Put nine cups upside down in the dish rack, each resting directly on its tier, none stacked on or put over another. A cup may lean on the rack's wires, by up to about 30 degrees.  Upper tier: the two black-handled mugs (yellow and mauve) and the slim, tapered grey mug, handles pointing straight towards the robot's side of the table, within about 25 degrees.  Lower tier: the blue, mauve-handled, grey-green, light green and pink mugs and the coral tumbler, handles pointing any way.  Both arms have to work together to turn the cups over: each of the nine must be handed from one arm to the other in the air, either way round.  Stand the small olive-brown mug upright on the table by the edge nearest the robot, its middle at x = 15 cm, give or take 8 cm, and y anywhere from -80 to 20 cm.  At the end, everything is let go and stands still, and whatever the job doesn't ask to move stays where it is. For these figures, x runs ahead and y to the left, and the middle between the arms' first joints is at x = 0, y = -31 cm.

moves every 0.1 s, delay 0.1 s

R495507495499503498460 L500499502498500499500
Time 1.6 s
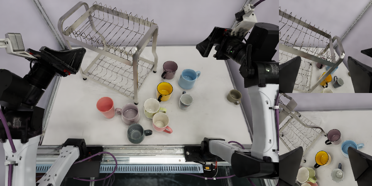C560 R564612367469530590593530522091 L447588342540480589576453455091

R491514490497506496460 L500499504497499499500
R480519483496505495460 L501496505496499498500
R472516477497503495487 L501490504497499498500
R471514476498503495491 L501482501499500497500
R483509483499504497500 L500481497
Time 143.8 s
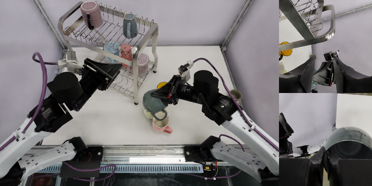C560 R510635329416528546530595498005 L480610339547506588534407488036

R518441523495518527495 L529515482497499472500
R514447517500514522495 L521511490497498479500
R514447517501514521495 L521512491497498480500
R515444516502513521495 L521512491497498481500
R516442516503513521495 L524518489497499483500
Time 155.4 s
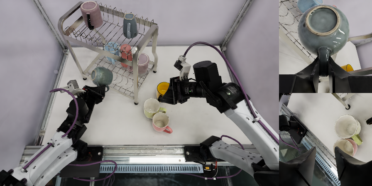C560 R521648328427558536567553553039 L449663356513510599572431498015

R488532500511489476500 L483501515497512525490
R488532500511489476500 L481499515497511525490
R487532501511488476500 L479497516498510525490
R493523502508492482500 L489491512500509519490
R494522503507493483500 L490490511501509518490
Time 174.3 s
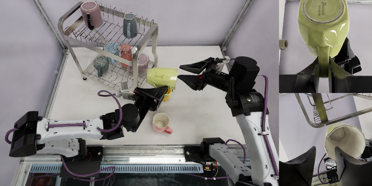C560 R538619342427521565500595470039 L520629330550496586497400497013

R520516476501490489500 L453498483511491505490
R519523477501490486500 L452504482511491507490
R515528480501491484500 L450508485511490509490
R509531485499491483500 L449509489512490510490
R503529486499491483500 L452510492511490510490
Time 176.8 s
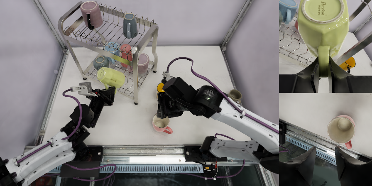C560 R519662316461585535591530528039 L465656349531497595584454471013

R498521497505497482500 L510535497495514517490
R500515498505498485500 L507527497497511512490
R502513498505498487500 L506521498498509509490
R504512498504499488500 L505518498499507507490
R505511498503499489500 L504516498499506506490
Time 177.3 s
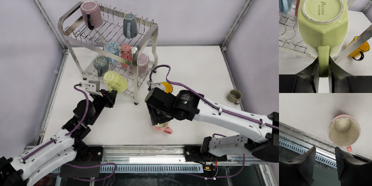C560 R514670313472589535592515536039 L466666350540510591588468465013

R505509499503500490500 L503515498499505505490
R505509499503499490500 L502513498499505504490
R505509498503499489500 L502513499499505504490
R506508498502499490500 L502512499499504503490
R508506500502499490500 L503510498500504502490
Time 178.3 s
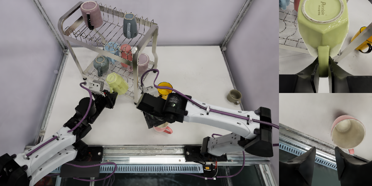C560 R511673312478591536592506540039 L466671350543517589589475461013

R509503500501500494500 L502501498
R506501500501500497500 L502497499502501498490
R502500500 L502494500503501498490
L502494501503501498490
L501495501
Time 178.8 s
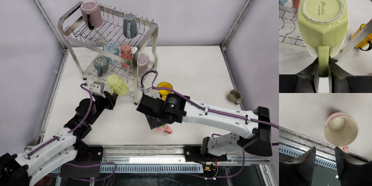C560 R514674312484592537592500540039 L466673350545517588588475460013

L501496501
hold
hold
hold
hold
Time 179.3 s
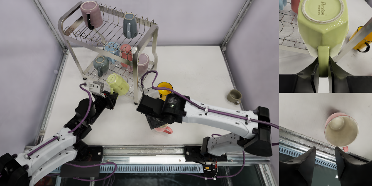C560 R514673312484591537592499540039 L466671350545515588588475459013

R495505502500500502500 L507501513500502505490
R491511505501499503500 L515501525501504511490
R491511505501499503500 L515500525501504510490
R494518504 L520495531502505510490
R498523504 L521491533503505509490
R499528504 L525488543503505510490
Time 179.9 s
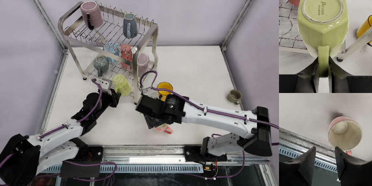C560 R512675313481590539592502540039 L470679356546527585589484457013

R500524504 L521489537503504508490
R499525504 L520495534502504509490
R499525505499500499500 L518499530501504509490
R500527505 L520500532500504510490
R500526505 L519501529500504509490
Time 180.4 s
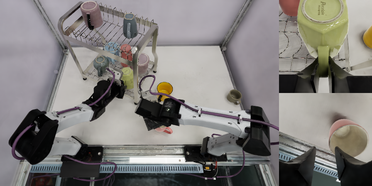C560 R511682313482590538591501541039 L477681368546533582588495452013

R501520503 L513500519500503507490
R501517503 L508505511499502504490
R502516502 L505508505499501503490
R504517502 L505510504
R504517501 L505508504
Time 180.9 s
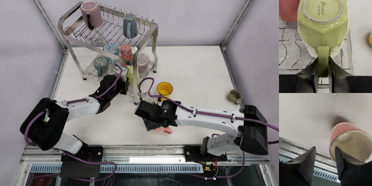C560 R511687314482590539591501540039 L480684374546537581587501450013

R504516502 L505505505
R504515502498500498500 L505504504
R505515501498500498500 L505505504500501499490
R505515501498500498500 L504507502
R505513500498500498500 L503506501
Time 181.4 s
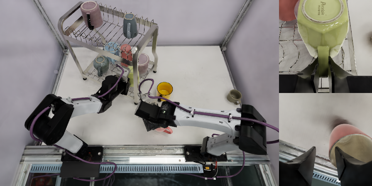C560 R511690315482590539592501540039 L481687375546537580586502450013

R505511500 L502504501
R505510500 L502502500
R505509500 L501502500
R505509500 L501503500
R506509500 L501503500
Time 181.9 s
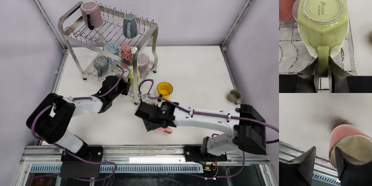C560 R511691315482590539592501540039 L482688375547537580586501449013

R505508499 L501503500
R503505499
R500502499 L500502499
hold
hold
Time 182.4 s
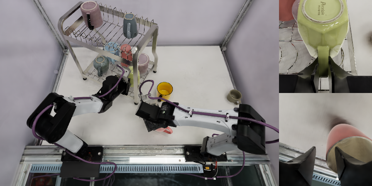C560 R512693315484591537592500540039 L482688375547537580586501449013

hold
hold
R500500500500500500460 L500502499499500501524
R500500500500500500460 L500502499499500501524
R500500500500500500474 L500502499499500501522
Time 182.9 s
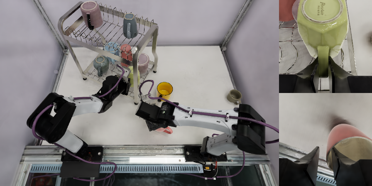C560 R512693315484591538592500540015 L482687375547536581586501449024

R498501498 L499506498
R498501497 L498507497497500502500
R498501497 L498507497497500502500
R499501498 L498507497497500502500
R502501498499500499496 L492504487495500503500
R506501496498501498496 L486499478493499504500
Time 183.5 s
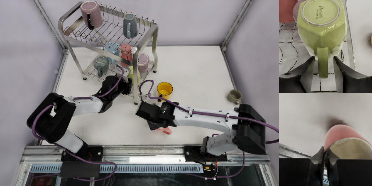C560 R513693315484591538591499541004 L482687375547536580586501449036

R507489494497500496496 L483486469494499500500
R508477492497499495496 L482475463496498496500
R506462494496501500496 L484481462495497493500
R502449500497503506496 L488493465493497492500
R498445504498504510496 L492505470491497493500
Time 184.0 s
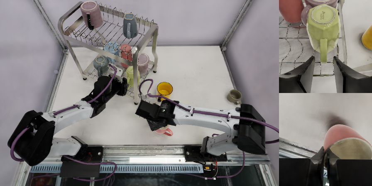C560 R513689313486593533591499541004 L478675367548533581587497450036

R498440509499507517496 L495507470489497491500
R500437512499509521496 L497502470489496488500
R502449510500507518496 L497501476491496489500
R502451510499508520496 L500498477491496487500
R500452510499508522496 L502499477490495485500
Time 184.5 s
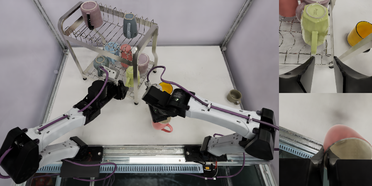C560 R513675316472591530593517533004 L478669358552531580586482452036

R501451511497510526496 L504498473488495483500
R501447514498511529496 L505493472489494480500
R499447513498511530496 L505492475488493479500
R497450513499510530496 L505494476488492479500
R496454512498510530496 L506497477487492479500
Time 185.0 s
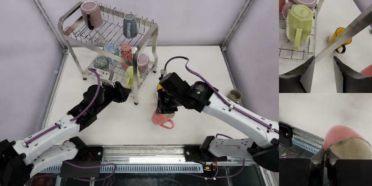C560 R516663321455584530589542517004 L482661349557523579579458455036

R496456512498510531496 L506496478487492478500
R496455512498510531496 L505495480487492478500
R495452513499510532496 L505494481487491477500
R495449514500509533496 L505494482487491477500
R495448514501509533496 L506494482487491477500
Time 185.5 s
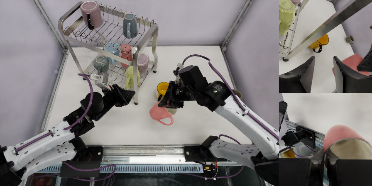C560 R519655326439572533576565498004 L488652340560515578565433463036

R496447513501509533496 L506494484488491477500
R496446513501509533496 L506493486488491477500
R497445513502509534496 L507491487489491476500
R498444513502509534496 L507487488489491474500
R499442512503509533496 L508484488490491473500
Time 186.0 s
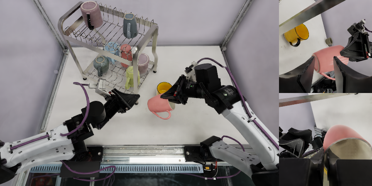C560 R521648332427554541551584480004 L493646331561509579544414475036

R500440512504509533496 L509484489490491473500
R501439512504509533496 L511485491490491473500
R503439511504509533496 L513485493489491474500
R502445508505507529496 L512488496491492478500
R501450505507505524496 L510489498493493482500
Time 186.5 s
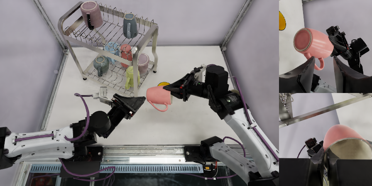C560 R523640338422535552520593468004 L501640324559500580518402487036

R501455501508503519496 L507488500495494486500
R501458500509503515496 L505488500496495488500
R502460500509502513496 L505488500497496490500
R502462499509502512496 L505492500498497492500
R503465500509502511496 L506494499498498493500
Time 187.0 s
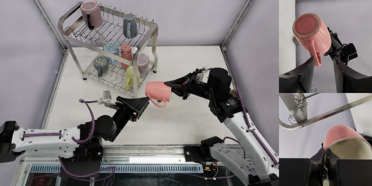C560 R524636339421525556504593464004 L504637322557497582505400493036

R503466499509503511496 L506495498498498494500
R503466498510502509496 L505495499498498495500
R502466498511501508496 L502495500499498496500
R502466498511501507496 L500497502499498497500
R502467498511501506496 L499499502
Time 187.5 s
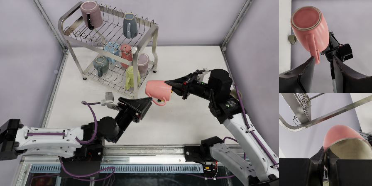C560 R524635340421522557498592462004 L507636321556496583500400495036

R501469497511501506496
R501471497511501505496
R501476499509500504496
R500483500506500502496
R500490502503500501496
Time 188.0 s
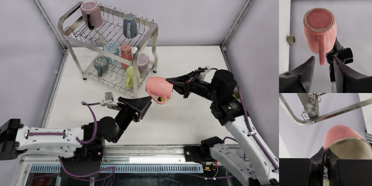C560 R524629339420514559494595469004 L506636321555495584499400495036

R500493501
R500495501
R500498501
hold
R500503501
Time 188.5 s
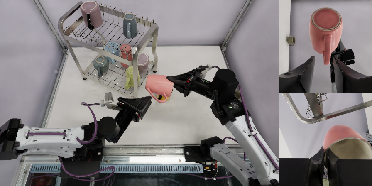C560 R524626339420512559493596472004 L506636322554495584499400496036

R500503500
hold
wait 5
L501504500498500503507
L502508500496500505508
L502504501494500505506
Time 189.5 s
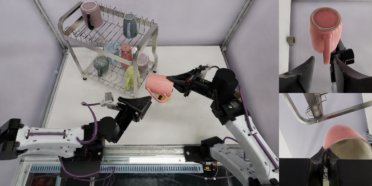C560 R524626340420512559493595471004 L506636322554496584499400496040

L502500501493500505500
L508497504495500503500
L513497507497500502500
L516501508
L512504506499501502500
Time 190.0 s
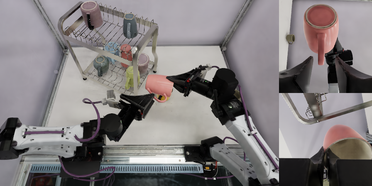C560 R524626340420512559493595471004 L510633322555501584500400501043

L509502507
L507499507
L509498508
L509497507
L508496506500500499500
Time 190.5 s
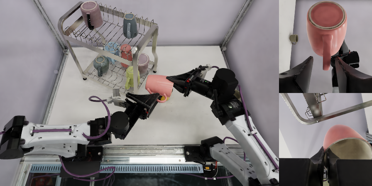C560 R524627340420512559493595471004 L514636324555503584503400502043

L508495506
L507495506
L504496506
L501496505
L500494504
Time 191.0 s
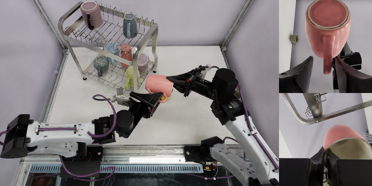C560 R524627340420512559493595471004 L517636325555504584504400502043

L500494503
L500494503
L499496503
L500498502
hold
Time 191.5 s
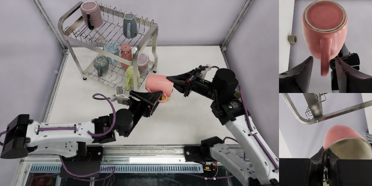C560 R524627340420512559493595471004 L516635326555503584503400502043

hold
hold
L500500500500500500460
L500500500500500500460
L500500500500500500468
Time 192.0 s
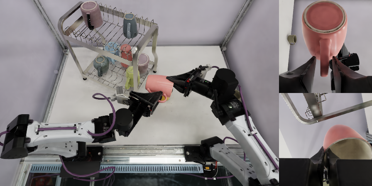C560 R524627340420512559493595471004 L517635326555503583502400502022

L499500500499499500488
L499500500499499500488
L499500500499499500488
hold
hold
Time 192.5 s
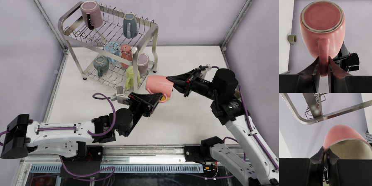C560 R525627340420512559493595471004 L517635326555503583502400502012

hold
hold
R499499500501500500536
R499499500501500500536
R500500501501500500531
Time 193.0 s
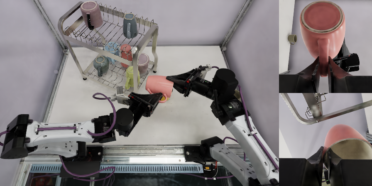C560 R525626339420511559492596472023 L517635326555505583503400503012

R500504502 L499494501
R500507503497501499500 L499492501502500497490
R499507502497500499500 L499493500502500497490
R500507502497500499500 L500493500502500497490
R504509494496496498500 L497497501502500499490
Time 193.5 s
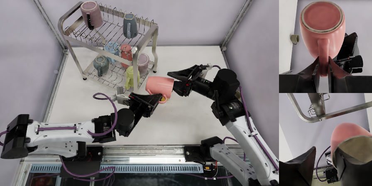C560 R525625339420509560492596474039 L517636326555505583504400504012

R508510485496492498500 L494504503501500501490
R521512480496492498500 L484513498500501509490
R531512477497492498500 L473520494499502516490
R529511477499493498500 L471522492499502518490
R527519481498494492500 L468521491499503520490
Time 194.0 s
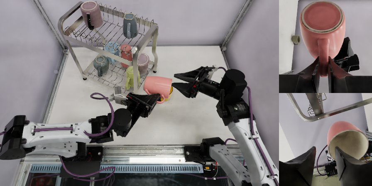C560 R533626338420511559492595471039 L513635325555506584507400503012

R526528486496495487500 L470525490499504522490
R526529489495497484500 L473530490498505523490
R526525499496500480500 L468529491499506525490
R521525503495500477500 L464527492499507526490
R514527506495499474500 L460527496500506528490
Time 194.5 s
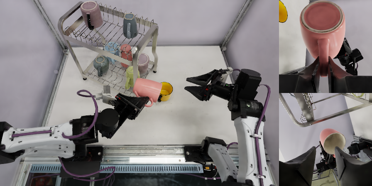C560 R545633338425525561506595468039 L502637322556515582523403502012

R512531509494500471500 L458524499501506528490
R508535509493501469500 L459522502502506528490
R505535509493500469500 L460520504502507527490
R503533508494500468500 L461518506504507526490
R504532510494501468500 L462517507505507525490
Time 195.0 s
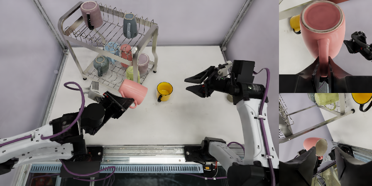C560 R548643343436552557534585460039 L487642325552528581549413498012

R504532511494502468500 L464517509508507524490
R505532512494502468500 L466518512510507523490
R506530512494502469500 L468520517512506522490
R506529513494502469500 L470526521512506523490
R508520508496502476500 L483525514508506518490
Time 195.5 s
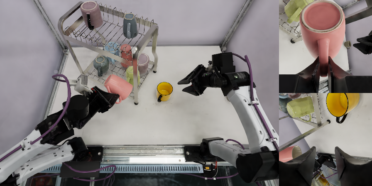C560 R545655348457575551560565454039 L471646332544530584568428490012

R508518507497502477500 L487520517510506516490
R508518507497502477500 L488515520512506514490
R505514506497501479500 L489511520512506511490
R502517507495500479500 L483512525513502511490
R504517506495501478500 L485511525514503511490
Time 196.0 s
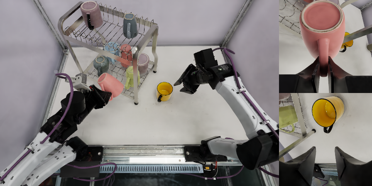C560 R544663352476585546575547452039 L460655341536532588582445486012

R503515506495501479500 L488510525514504510490
R502516506495501478500 L484513528514502511490
R503517506495502478500 L485513529514503512490
R504516506496502478500 L486512529514503512490
R505514505496502480500 L488511526513503510490
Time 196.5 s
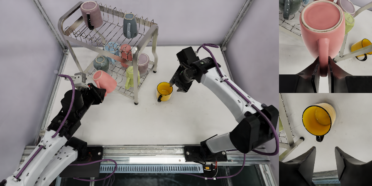C560 R541671356495591541584526453039 L451663351528528592590459485012

R506510503497502482500 L492506521512504508490
R507506502497502485500 L495502517511504506490
R507504500498502487500 L497500514510504505490
R507503499498502488500 L498499511509504504490
R507502498498502489500 L499500509507503503490
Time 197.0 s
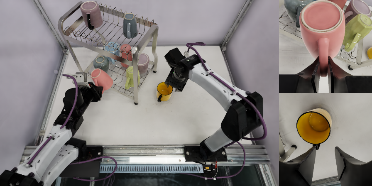C560 R539676359508592538587512452039 L446669358525525594594470483012

R506501498498501490500 L499501507506503502490
R507500498498501491500 L499502506505503502490
R507500498498501491500 L498503506505503501490
R506500498498501491500 L498504505505502502490
R506499497498501492500 L500502504504503501490
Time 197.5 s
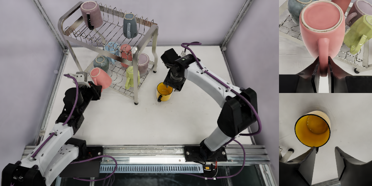C560 R539678360513592537588506452039 L444671361524523594595475482012

R507498496498501493500 L502500502504503500490
R508497495498501494500 L503497501504503499490
R508496495499501494500 L503497500504503499490
R508496495499501494500 L503499500503503499490
R508497495499501494500 L503500499502503499490
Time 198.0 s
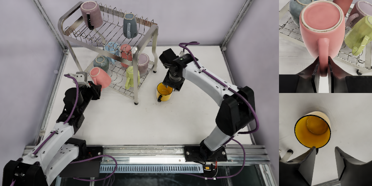C560 R539678360515592536588504452039 L444671362524522595595476482012

R506497495499501495500 L503500499
R505498496499501497500 L502499499
R503500497
R502500499
hold
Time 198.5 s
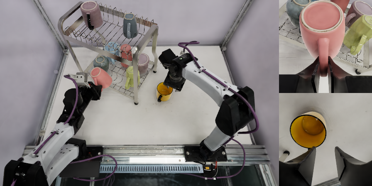C560 R541677359520591535587500452039 L444671362526520594595475479012

hold
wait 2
R498506505501500501500 L507499513501500505490
R496511509502500502500 L513497527502500509490
R496512509503500502500 L514496528503500509490
R497517508 L518491534504501509490
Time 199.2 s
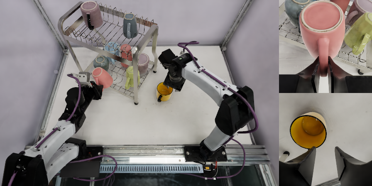C560 R540678360520591536587500451039 L446675364527524593595479478012

R499522505 L519484537506502509490
R501525505500500500500 L524482545506503509490
R501522504 L522485539505503508490
R501525504 L520492537504502508490
R502525504 L517496536503502508490
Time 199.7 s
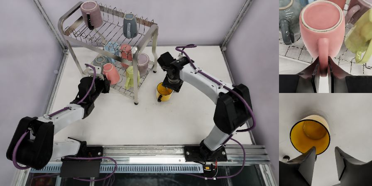C560 R539684361519591537587501452039 L454679375529531590596490473012

R503526504 L516497539503501508490
R503524504 L515496536503501507490
R503518504 L511492526504501505490
R503516503500499500500 L508493519504500503490
R503515502 L506495514504499502490
